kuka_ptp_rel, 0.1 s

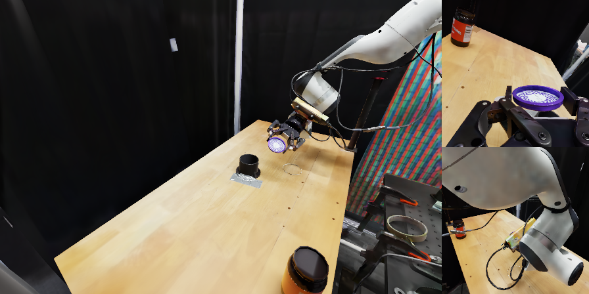R joints -41 40 27 -111 59 107 12, 576 80 149, 7 97 -25, 92 4 40, 66. Camera 359 656 478, 56 -66 -50, -77 -64 -1

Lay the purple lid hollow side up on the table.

PTP_REL {A1 1.22, A2 2.74, A3 -1.99, A4 5.14, A5 -2.54, A6 -1.65, A7 5.55}
GRIP(26.3)
